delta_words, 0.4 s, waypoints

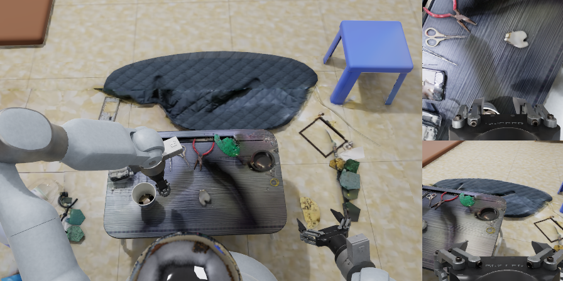R 299 1092 348, -23 59 77, 96 0 29, 102. L -147 1165 455, 5 100 1, 47 -2 -88, 48. Camera 1542, 0 88 47, 100 0 0

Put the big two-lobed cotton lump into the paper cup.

L right 60 down 18 away 3 tipnear 1 ccw 27 tipleft 1 open 1
